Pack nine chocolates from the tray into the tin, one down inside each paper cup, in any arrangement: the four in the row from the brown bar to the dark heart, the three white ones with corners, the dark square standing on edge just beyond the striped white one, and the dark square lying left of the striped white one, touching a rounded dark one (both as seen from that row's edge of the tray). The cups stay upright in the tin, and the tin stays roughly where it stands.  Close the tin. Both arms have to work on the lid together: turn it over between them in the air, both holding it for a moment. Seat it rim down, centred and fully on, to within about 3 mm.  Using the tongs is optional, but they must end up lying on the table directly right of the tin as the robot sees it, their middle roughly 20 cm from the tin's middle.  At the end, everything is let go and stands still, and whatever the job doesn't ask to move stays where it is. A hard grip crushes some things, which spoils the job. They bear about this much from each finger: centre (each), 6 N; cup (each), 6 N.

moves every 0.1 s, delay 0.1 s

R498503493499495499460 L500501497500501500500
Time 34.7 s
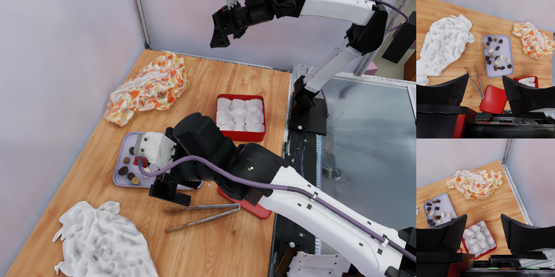C556 R503630439423550541552510585086 L473633319427562528517477596086

R495506486497490498460 L501502494500503500500
R490516469497476494469 L501507475497506500500
R486525455497464490500 L500509457495509502500
R482534443498453486500 L499509438492511505500
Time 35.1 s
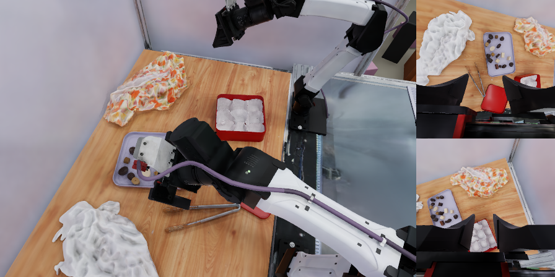C556 R502631435420552531543512590046 L473637315430565528518478596086

R482540434499446483500 L500507432491515507500
R483540430502443483500 L500507433489518508500
R484535430503441485500 L498510434488520508500
R484525432505441488500 L499510444488519508500
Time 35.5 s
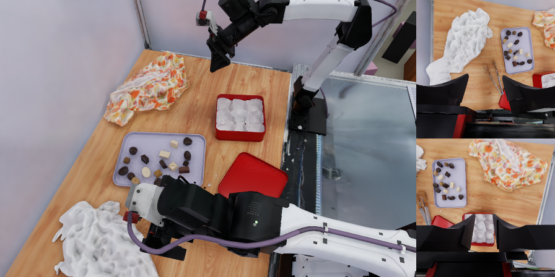C556 R497646419427568494501510600045 L472641290429566524521487597086

R483521435507442490500 L500509452489519507500
R485523436509442491500 L501504471491516506500
R488526437510442491500 L501500484493514506500
R490528440512442491500 L501499497496511504500
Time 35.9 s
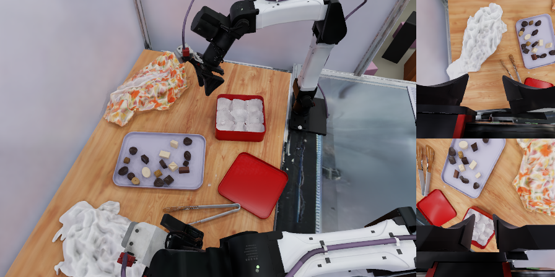C556 R491655400449578464451507587045 L472645273429566524530498595086

R490528441513442492500 L501500502499508502500
R490534442514442495500 L501499502500505502500
R490541443515442496500 L501499502501503501500
R491551447515444498500 L501499502
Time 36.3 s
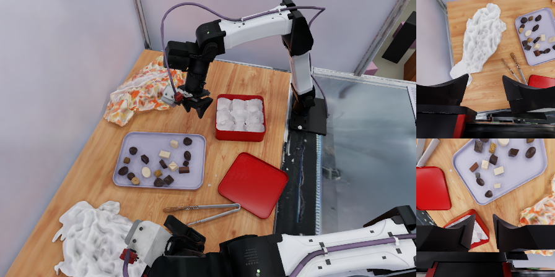C556 R484666383478587456413503549045 L472645273429565526536502593086

R489557450514446500500 L501499502
R493553464512457501500
R495543475509467502500
R499524490505479501500
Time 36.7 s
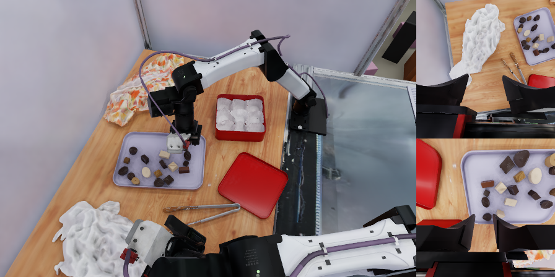C556 R479685367500592461400501504045 L472645273429565528537501593086

R499508497502488502500
R500499499501493501500
R502497499501496501500
R503496500501497500500
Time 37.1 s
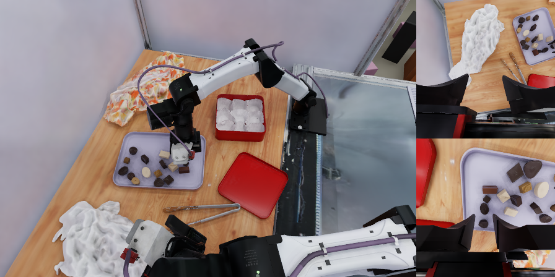C556 R478690365503593464400500492045 L472645273429565529538501592086

R503497500
R504497499
R504497499
R504496499
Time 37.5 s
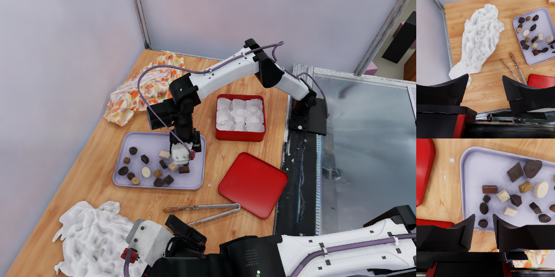C556 R478690366503593465400499491045 L472645273429565529538501592086

R503496499
R502496498
R501496498
R499497499
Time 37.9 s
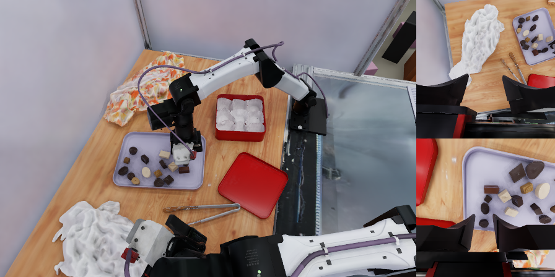C556 R479690366504594465401500489045 L472645273429564529538501592086

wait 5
R497504500
R495508500499502501500
R494514500
R495521500
R497526501
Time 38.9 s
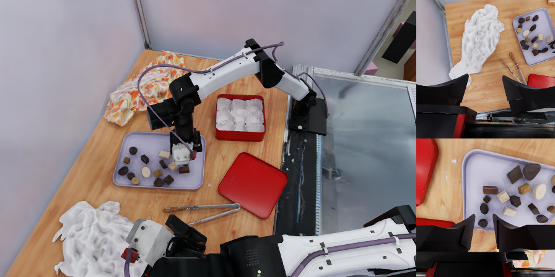C556 R478689365503593464401499489045 L472645273429564529538501592086

R500531502500503498500
R501528503500503498500
R500523502500502498500
R500519502
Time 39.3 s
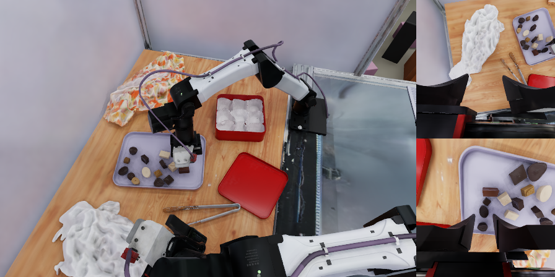C556 R478693365503593464401499489045 L472645273429564529538501592086

R500516502500502498500
R501516503500502498500
R501516503501502497500
R502516503501502497500
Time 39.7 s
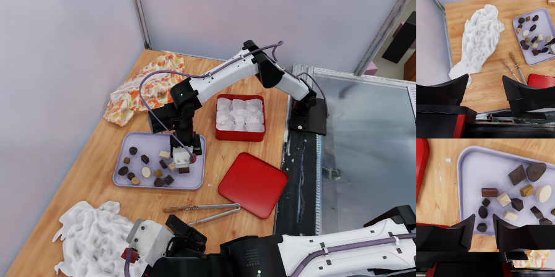C556 R477694365502593464401498489045 L472645273429564529538501592086

R502516503501503497500
R501514503500502498500
R501509502
R500504500500501499494
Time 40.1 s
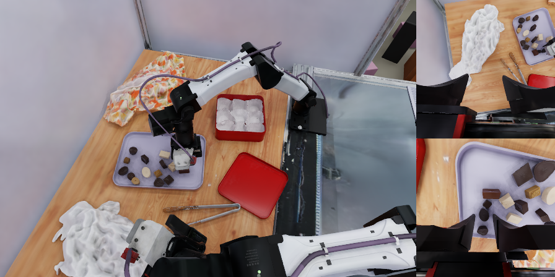C556 R478697365503594465401500490045 L472645273429564529538501592086

R500501499500501500494
R500499499500501500488
R499498500500501500488
R499497500500500500488
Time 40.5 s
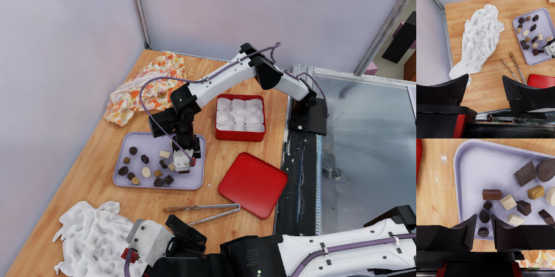C556 R478698365504594465400501491034 L472645273429564529538501592086

R500498500500500500488
R500497500500500501488
R500497500500500501488
R499498500500500500488
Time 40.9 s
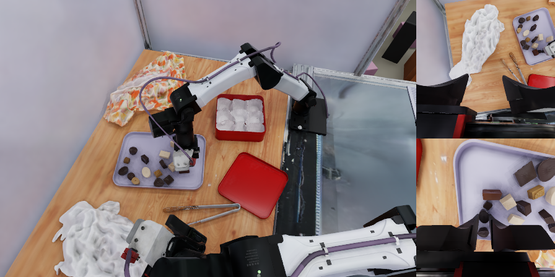C556 R478698365504594465400501491025 L472645273429565528538501593086

R500498500500500500494
R499498500500500501494
R503491501500500499494
R506485503501500498504
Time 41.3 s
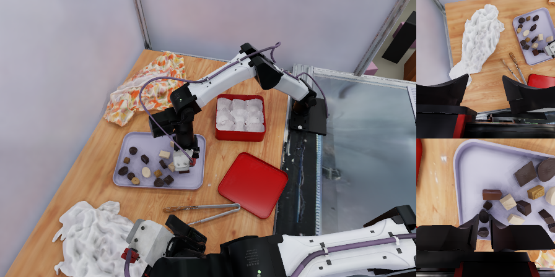C556 R478698365504594465400501491025 L472645273429565528538501593086

R506464503
R505443502
R507434508499500501500
R515437517499501502500
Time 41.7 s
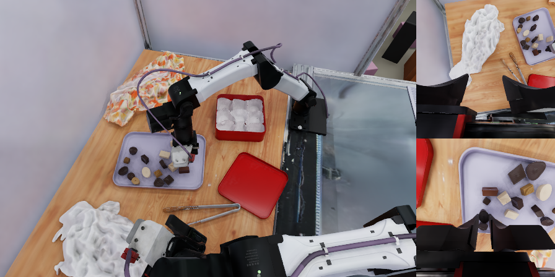C556 R477689365502593464400499491025 L472645273429565528538501593086

R539460539500503499500
R551470555500504500500
R560479566500505501500
R553482565498504505500
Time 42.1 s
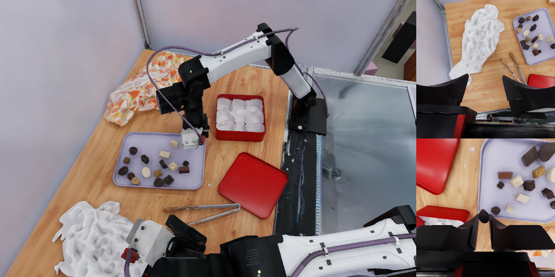C556 R490680376506594466400505496025 L472645273429565528538501593086

R550489562498502506500
R552494561498501505500
R554496561498501505500
R556497560498500504500
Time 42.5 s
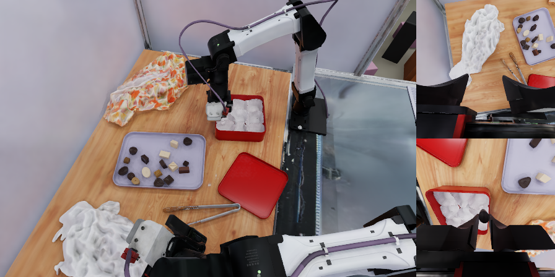C556 R509677398503594466400505504025 L472645273429565528538501593086

R551497555498499504500
R547497548498498504500
R534499531498496502500
R526500517498495500500
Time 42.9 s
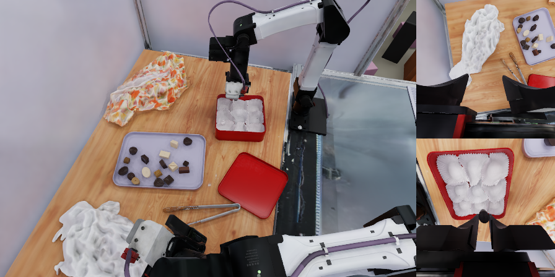C556 R523676418496594467401500511025 L472645273429565528538501593086

R516501503498494499500
R512502497498494499500
R511501496498495498500
R510500496498496499500
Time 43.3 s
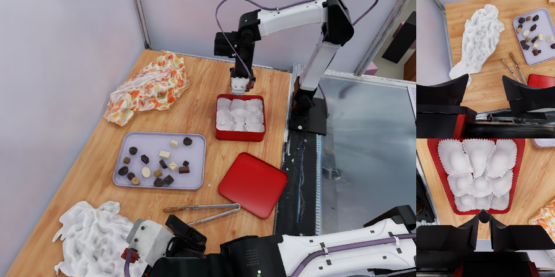C556 R526676421496594467400499509025 L472645273429565528538501593086

R510500496498497499500
R510500496498498499500
R509499496498498498500
R506499497
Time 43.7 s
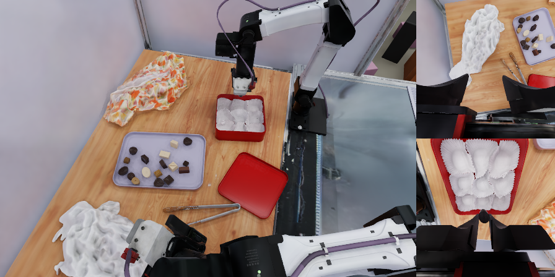C556 R527676421497594466400499507025 L472645273429565528538501593086

R503500498
hold
hold
hold
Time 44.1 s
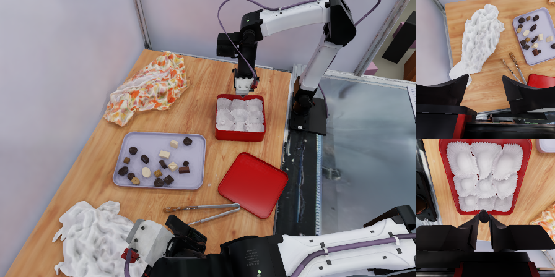C556 R528676420498594465400500506025 L472645273429565528538501593086

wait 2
R497504501500501501500
R496507501
R495514501
R493520501
R492525502
R491526502501500503500
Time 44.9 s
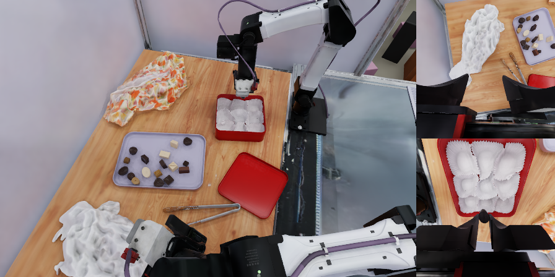C556 R529679420499593464400501506025 L472645273429565528538501593086

R490526502501500503500
R489525502501500504500
R488526503501500503500
R489527503501500503500
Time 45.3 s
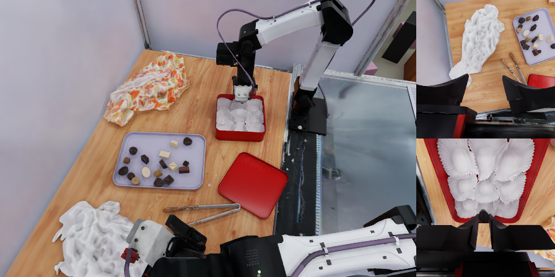C556 R529686420499593464400502506025 L472645273429565528538501593086

R490525502
R490524502501500503500
R491518502
R493514502
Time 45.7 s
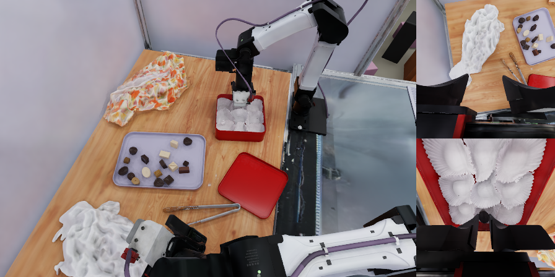C556 R528692420499593464400502506025 L472645273429565528538501593086

R494509502
R495506501
R495505501500500501514
R497505501500500500507
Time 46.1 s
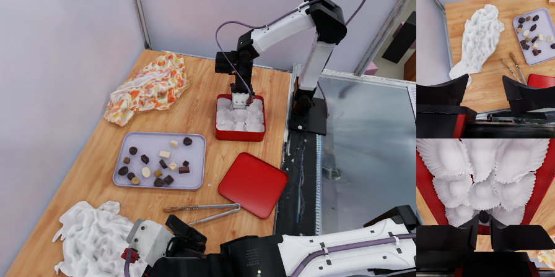C556 R527694420498593465400501506025 L472645273429565528538501593086

R499500501500500499505
R501494500
R502475500500500499500
R502457500
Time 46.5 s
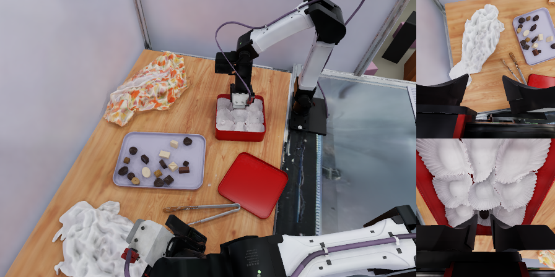C556 R528694420500593464400502506032 L472645273429565528538501593086

R494445498500501501500
R488443495500501504500
R477462476497505503504
R466479458495509502500
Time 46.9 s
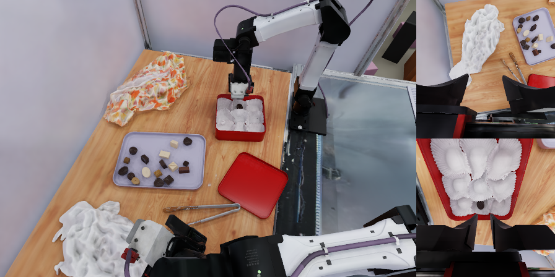C556 R524681421496593465400498507032 L472645273429565528538501593086

R454491438493513501500
R443497430492517501500
R434498429492521503500
R430496428491524505500
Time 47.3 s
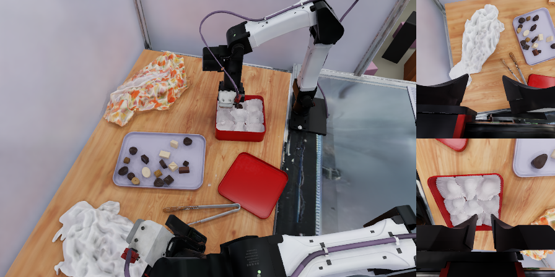C556 R514679404496592461401501512035 L472645273429564528538501593086

R428495427490525506500
R427494426490524506500
R427501425490524507500
R427507425490523507500
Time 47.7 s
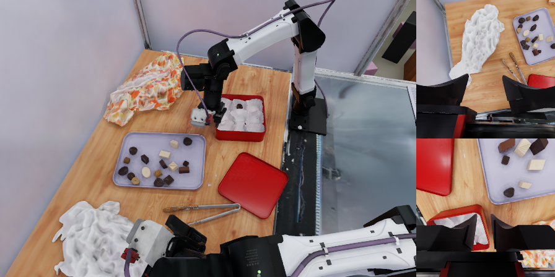C556 R496680382488589456404502529035 L472645273429564528538501593086

R437516434492521507500
R444519444493519506500
R459512463495515506500
R470503476496511506500
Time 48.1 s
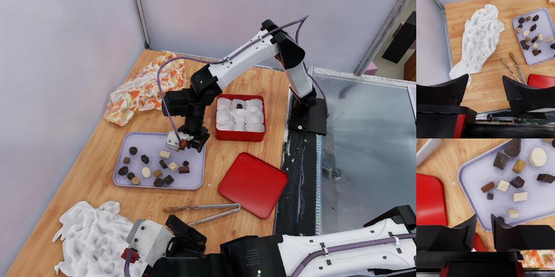C556 R483689364482587453410504543035 L472645273429564528538501593086

R478494486497508507500
R480490489498506508500
R481490490499504508500
R483490490499503508500
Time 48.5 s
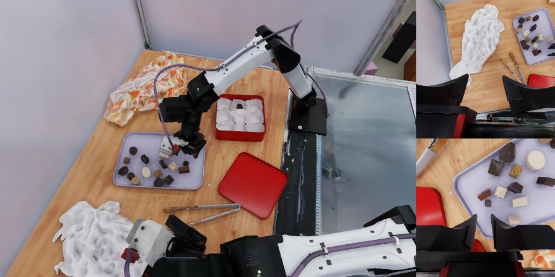C556 R480691361480586453413506549035 L472645273429564528538501593086

R484490490499502508500
R484490490499502507500
R485491491499502507500
R489493494499501505500
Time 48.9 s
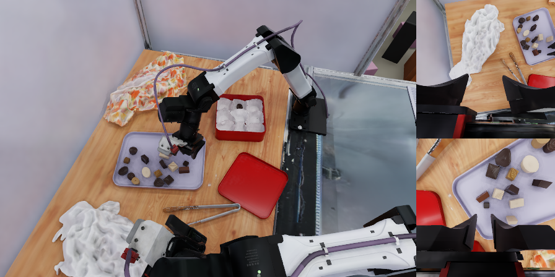C556 R478689360476585453413503550035 L472645273429564528538501593086

R495499498
R499502501
R501503501
R501503501
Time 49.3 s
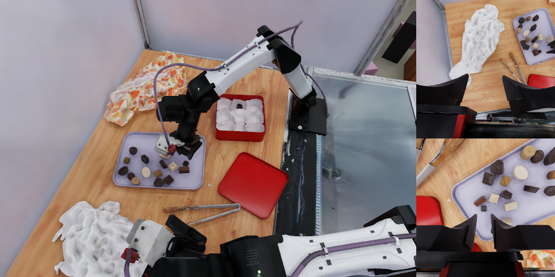C556 R476688359472584453414500551035 L472645273429564528538501593086

R501502501
hold
hold
hold
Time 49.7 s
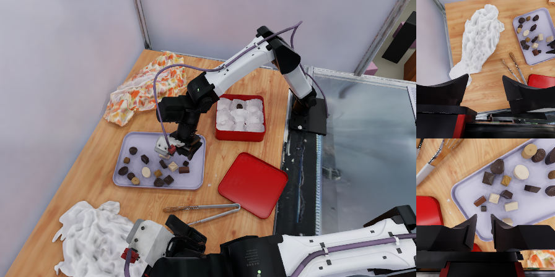C556 R476689359472584453414500550035 L472645273429564528538501593086

hold
R501503500500498500500
R501507500500496500500
R501512500500496500500
R500516500500496500500
R500519500499496500500
R502522501499497500500
R504524501
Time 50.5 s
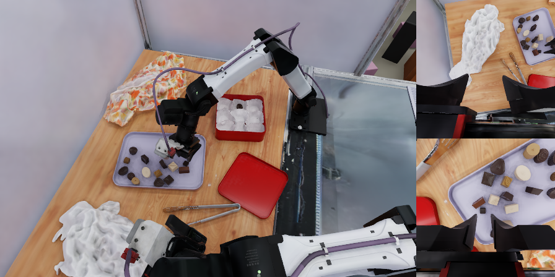C556 R475691358473584453413499549035 L472645273429564528538501593086

R506524501
R505519501
R504515501500498499500
R504510501
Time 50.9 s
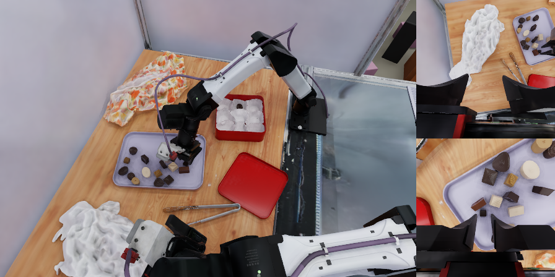C556 R476696358473584453413499549035 L472645273429564528538501593086

R504508501
R504507502
R504506502
R504506502
R505506502
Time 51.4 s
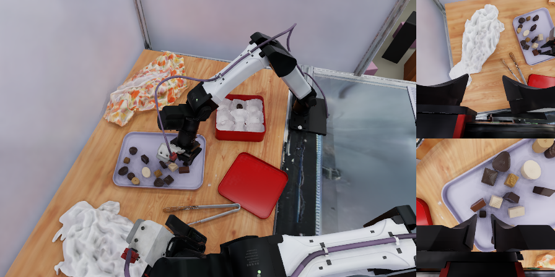C556 R475697358473584453413499549035 L472645273429564528538501593086

R505505501
R503503500
R501500500499499500494
R500500500499499500494
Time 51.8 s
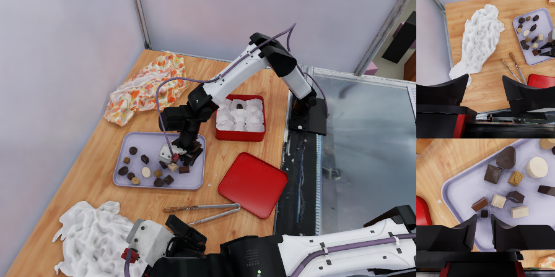C556 R477699358474584452412500547035 L472645273429564528538501593086

R500500500500500500488
R500499500500500500488
R500499500500500500488
R500499501500501500488
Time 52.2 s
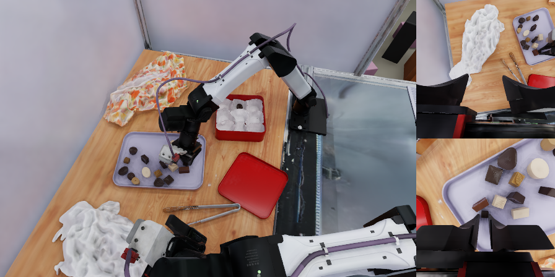C556 R477699358475584452411500547020 L472645273429564528538501593086

R500500500500500500490
R500499500500500500491
R500499500500500500494
R500500500500500500494
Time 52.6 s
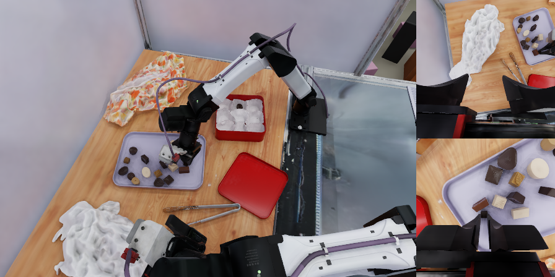C556 R477699358475584452411500547016 L472645273429564528538501593086

R502494501501500499504
R504489502501500498500
R505469503
R506450503501501497500
R505432507501503500500
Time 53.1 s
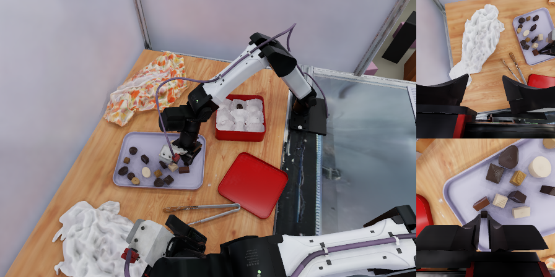C556 R478698359477585452411502546016 L472645273429564528538501593086

R504419510499506504500
R521430528499516505500
R535445545499525505500
R550467561500533503500
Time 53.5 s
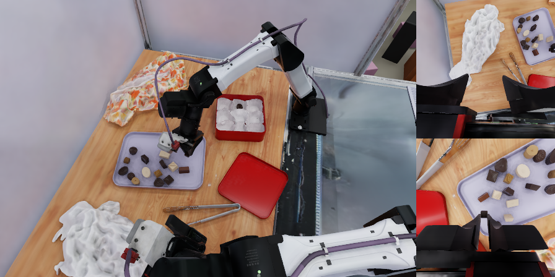C556 R481683361474584453414501550016 L472645273429564528538501593086

R553481567501538502500
R547487563500539503500
R543488560499538505500
R529494547498532506500
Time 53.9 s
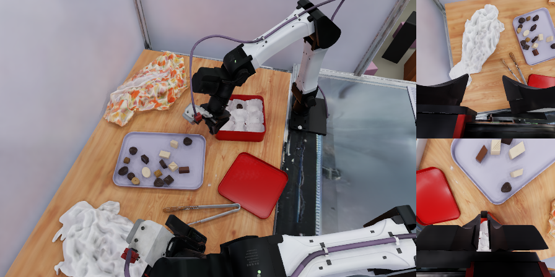C556 R502679380464586465433502574016 L472645273429564528538501593086

R518501536498526507500
R504513519499518506500
R497524510500512504500
R494520506500508504500
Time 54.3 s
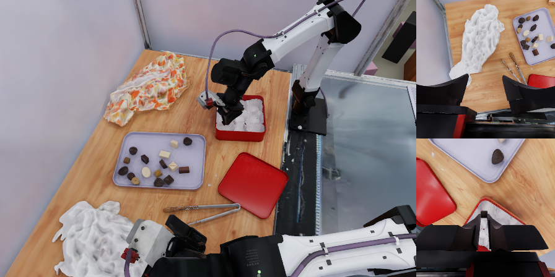C556 R511683390456585473450502587016 L472645273429564528538501593086

R492514504500506504500
R492506503500505503500
R492501503501504503500
R492499504501504502500
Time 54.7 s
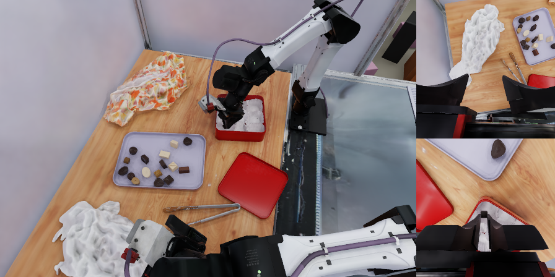C556 R511688390455585473452503588016 L472645273429564528538501593086

R494499504501504502500
R494499504501504502500
R494498504501504502500
R495498504501503502500
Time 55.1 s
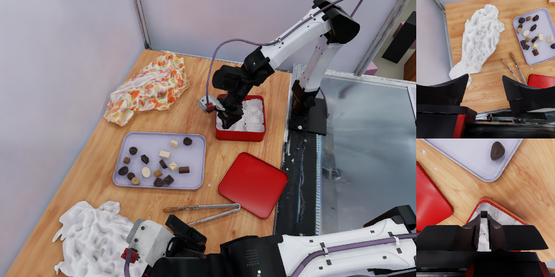C556 R510688390454584473453502588016 L472645273429564528538501593086

R497499503
R498499502
hold
hold
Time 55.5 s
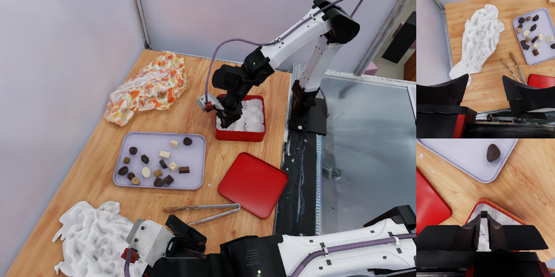C556 R509687391452584475455501589016 L472645273429564528538501593086

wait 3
R499503500
R498506500
R497511500
R498517500500500500500
